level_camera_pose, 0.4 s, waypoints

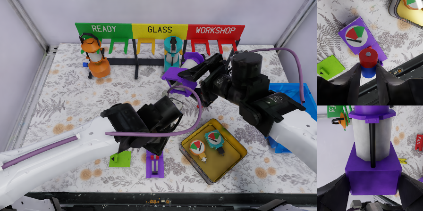R 88 463 348, -52 46 72, 43 87 -25, 68. L -1 579 195, 28 91 31, 84 -7 -53, 25. Camera 708, 0 87 50, 100 -1 0
R522616337448546572543587475068 L500645299528591531584493447025

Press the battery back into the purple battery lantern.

R522616337448546572543587475028 L502639306543575550568510427000
